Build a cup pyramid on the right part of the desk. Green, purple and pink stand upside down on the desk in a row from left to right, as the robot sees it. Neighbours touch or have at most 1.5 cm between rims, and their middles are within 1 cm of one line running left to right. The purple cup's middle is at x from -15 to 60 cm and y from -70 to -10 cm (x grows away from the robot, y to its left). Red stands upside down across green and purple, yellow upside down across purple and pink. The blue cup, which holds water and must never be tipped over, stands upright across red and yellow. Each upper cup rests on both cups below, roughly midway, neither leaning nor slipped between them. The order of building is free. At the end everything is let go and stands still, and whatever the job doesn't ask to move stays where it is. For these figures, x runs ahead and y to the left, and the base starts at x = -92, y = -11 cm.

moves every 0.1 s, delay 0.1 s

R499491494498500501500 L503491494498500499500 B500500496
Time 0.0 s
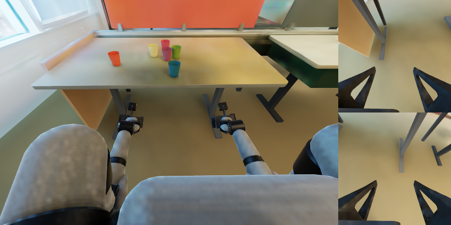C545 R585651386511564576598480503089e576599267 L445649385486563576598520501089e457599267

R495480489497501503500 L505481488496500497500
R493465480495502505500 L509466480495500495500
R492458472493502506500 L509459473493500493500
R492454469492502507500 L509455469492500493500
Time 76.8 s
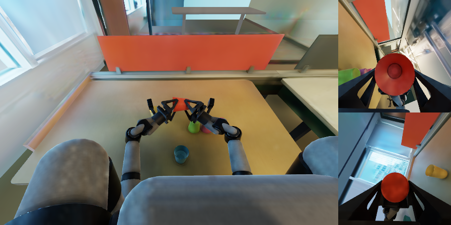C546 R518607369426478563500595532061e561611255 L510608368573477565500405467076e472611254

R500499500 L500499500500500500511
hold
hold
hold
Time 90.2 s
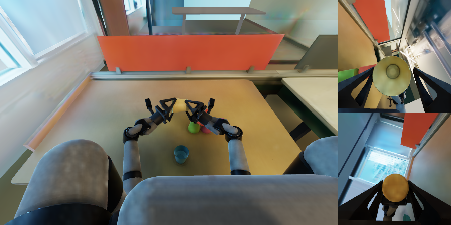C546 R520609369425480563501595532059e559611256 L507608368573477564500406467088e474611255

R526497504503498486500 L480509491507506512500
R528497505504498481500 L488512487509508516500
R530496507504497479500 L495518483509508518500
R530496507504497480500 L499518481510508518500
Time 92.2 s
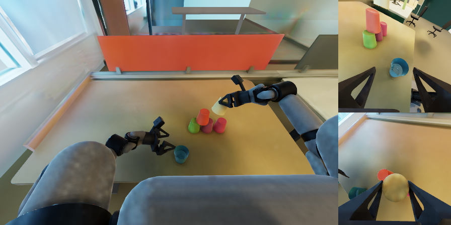C546 R571615379448567553581518556059e607580270 L504638332587546516530474408089e431595241

R501522501503498488500 L499510488507506510500
R501516502502499492500 L499507490506505509500
R501514501501500495500 L500505493507504509500
R502512501501500497500 L500503495507503507500e490488504
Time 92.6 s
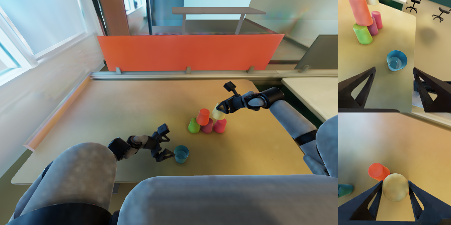C546 R571624379458573554581504559059e607580270 L504642327582556513525486404089e428592240

R500509502 L500502496505503506500e490487506
R499508501500500499500 L498501498504503506500
R498507501500500499500 L498499501505502505500
R497505501 L499500499505502505500
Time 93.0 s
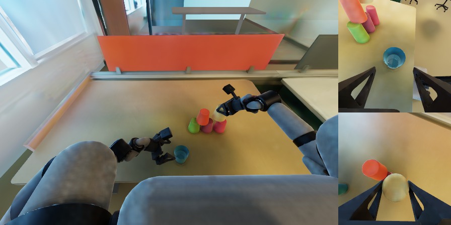C546 R572628380460574554581501559059e606580270 L504644324578561512522491403089e425589242

R498505502 L499501498505503506500
R498506502 L500500498505503506500e493489507
R497505501 L499498501504501504500e493488508
R497501501 L497497504503500502500
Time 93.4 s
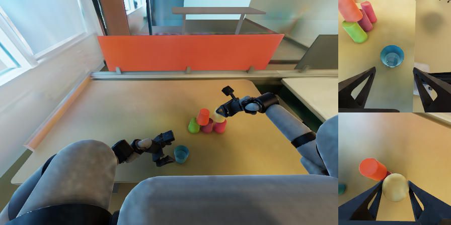C546 R572630380460574554581500559059e606581270 L505645322575565512519496402089e423587242

R498499502 L498496504
R498498502 L499497502
R498498501 L500497502
R498498501 L500497501
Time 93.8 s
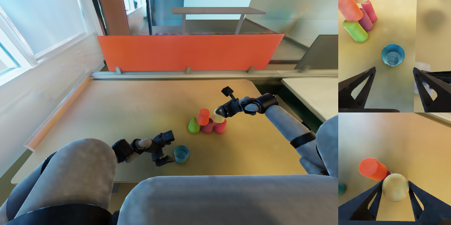C546 R572631380460574554581500559059e606581270 L504645323574566512519497402089e422586243

L500498501
L500498501
hold
hold
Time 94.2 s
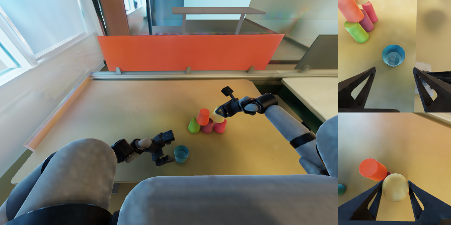C546 R572631380460574554581500559059e605582270 L504645323574566513519498402089e422586243

R499502500 L505503502
R498504500 L511508504
R496508499 L519517507
R496510499 L524522508
R497508499 L518514506
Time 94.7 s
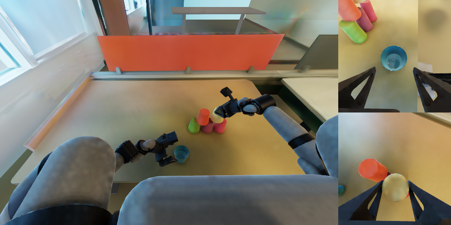C546 R571632380460574555581500559059e605582270 L509650324574566513519498402089e426589245

R499506499 L516511506e512508509
R500505500 L516514506e514508510
R500505500 L515512504
R500504499 L511506504
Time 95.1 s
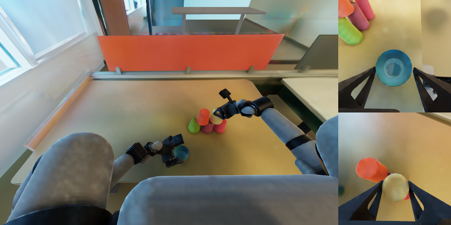C546 R570635380460574555581500559059e604583270 L516656325574566513519498402089e432594248

R501501499500500499517 L505502504501500501494
R501501499500500499517 L502501502501501501494
R500501499500500500511 L501501501501501500488
L500501501500500500488
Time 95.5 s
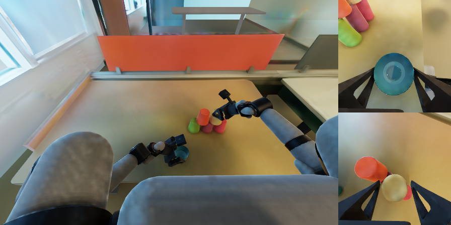C546 R570635380460574555581500559075e604584270 L518656326574566513518499402081e434595249

L500502500500500501488
L500501500500500501488
L500501500500500501494
L500501500499500501494
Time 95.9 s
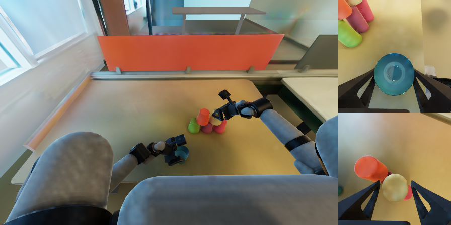C546 R570636380460574555581500559075e604584270 L518656326574566513518499402075e434595249

R500491500 L499493500499500500494
R500483500 L499484499500500500504
R500473500 L501465500
R506468501 L502450502
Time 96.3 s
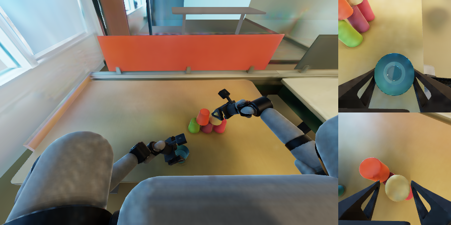C546 R569633379459574554581501559075e604583270 L518654326573567513519499402075e433595249

R510471505 L503450507
R512478506 L504456509
R512484504 L505463508e493486518
R517488506 L507463513e495485523
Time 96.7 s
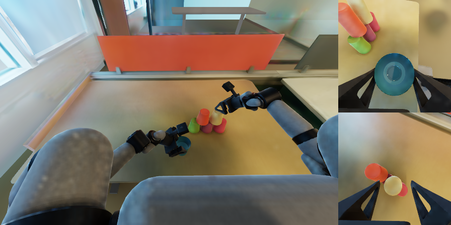C546 R572624381460573555581500559075e606580271 L518637329573567514519499402075e430591253

R522491508 L508463518
R525491510 L510462520
R517492507 L511471511
R519494508 L512474514
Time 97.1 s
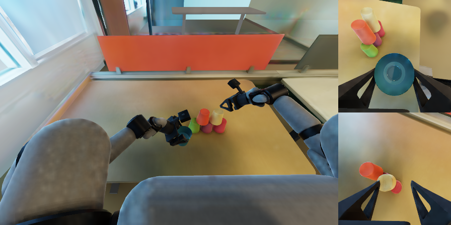C546 R579621384460574554581501559075e608576273 L519627337572568515520500402075e429587261

R523496510 L513474520e508490527
R530497512 L515469528e510487533
R521495509 L510475521
R521494509 L511480518
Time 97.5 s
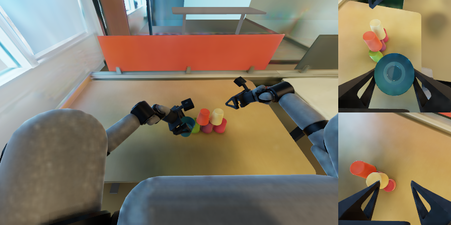C546 R587621387460574555581501559075e608574275 L522620344573567514519499402075e432584269

R523496510 L512484517
R524496511 L512482519
R514495509 L511481514
R508496507 L508486511
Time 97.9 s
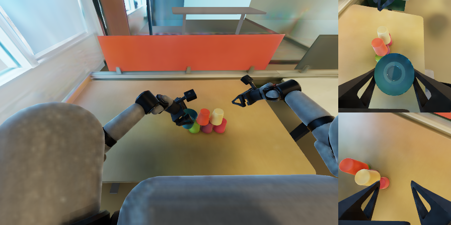C546 R597621391461574555582500558075e608570278 L526614353573567514520500402075e436583277

R508497506 L507490509
R509497505 L507491508
R506496505 L506491506
R505496505 L505492505
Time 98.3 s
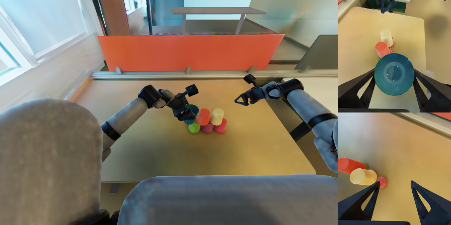C546 R601621393461574555581500558075e608569279 L527611357573567514520499402075e438582280

R503497504 L504493504
R503497503 L505493504
R503497504 L504495505
R504497503 L504495504
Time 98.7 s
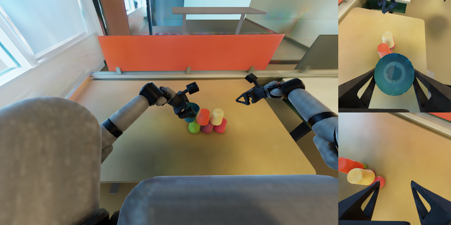C546 R604620394461574555581500558075e607568281 L528610359573567514520499402075e440581282

R500497502 L503495502
R498497502 L503494500
R498497501 L503495499
R498497501 L503496499
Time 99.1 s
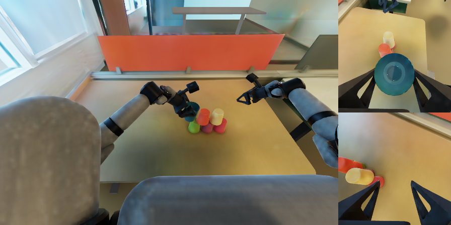C546 R604620395461574555581500558075e607568282 L528610360573567514520499402075e440581283

R498497501 L503496499
R498498501 L502496499
R498498501 L501497499
L501497499
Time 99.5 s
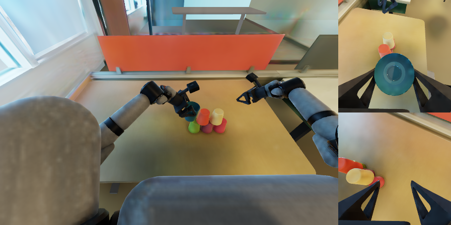C546 R604620395461574555581500558075e607568282 L529610360573567514519499402075e441581283

L501498500
L500498500
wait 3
L505499502
L509499504
L520499511
L528500516
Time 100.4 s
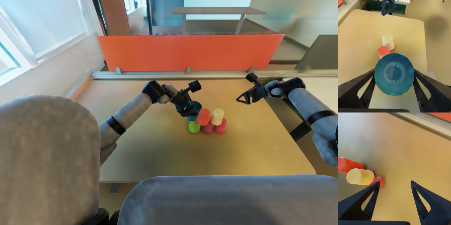C546 R604620395460574555581500558075e607568282 L531609360574566513518499402075e442581284

L534498518
L535496519
L528496518
L529496517
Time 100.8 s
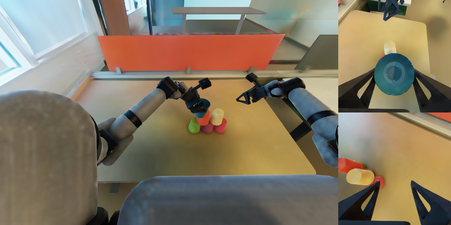C546 R604620395460574555581500558075e607568282 L542610367573567512518498402075e453580292

L532497518
L529498515
L528496514
L527498516
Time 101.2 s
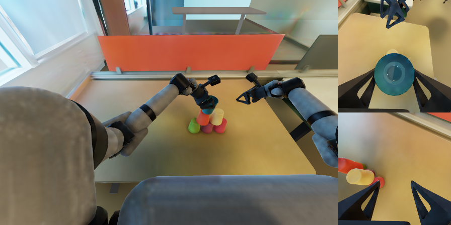C546 R604620395460574555581500558075e607568282 L555610373574567512518498402075e465577298

L524503514
L520504511
L509507508
L503510505
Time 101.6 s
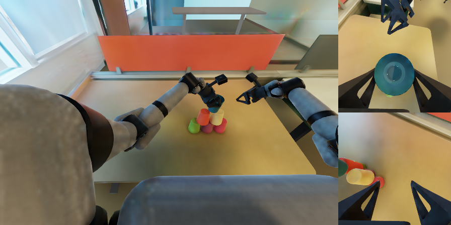C546 R604620395460574555581500558075e607568282 L563612377574567512517499401075e474575301

L500509503
L499509502
L499507502
L499506502
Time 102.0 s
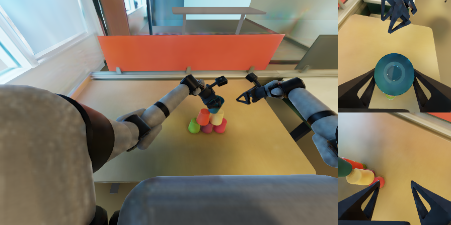C546 R604620395460574555581500559075e607568282 L564614378574567512517499401075e475575301

L499503502500499500515
L499502502500499500515
L499502502500499500511
L498503502
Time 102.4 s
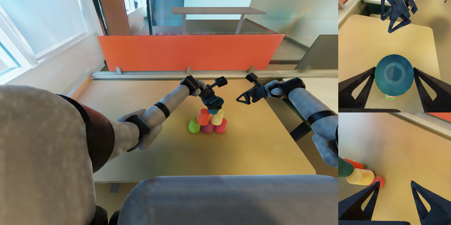C546 R604620395460574555581500559075e607568282 L564615378574566512517500401087e476575300

L497503502
L498502501
L499501501
L495498500
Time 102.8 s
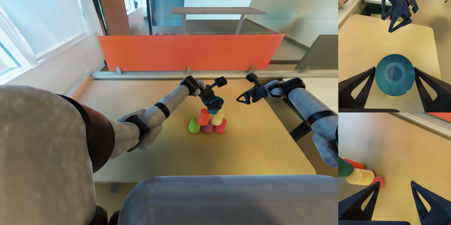C546 R604620395460574555581500559075e607568282 L564615379574566513518500402089e475575300

L491493499
L483483496
L473479494
L467480494
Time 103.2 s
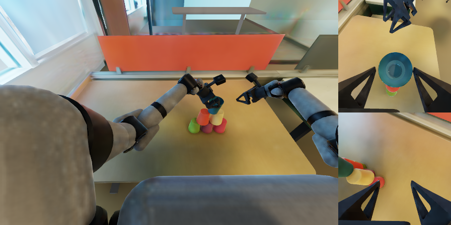C546 R604620395460574555581500559075e607568282 L561612378574566514518501402089e473575300

L468485495
L473488495
L484492494
L487494495
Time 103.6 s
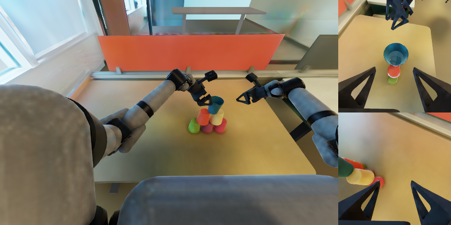C546 R604620395460574555581500559075e607568282 L550606377574566514519500402089e463576298

L488495494
L486496495
L488497495
L491498495
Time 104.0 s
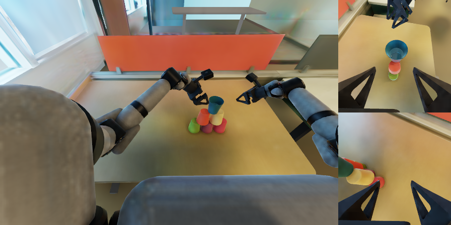C546 R604620395460574555581500559075e607568282 L544604376573566515519501402089e458575297

L493497494
L495498495
L494498495
L493499495
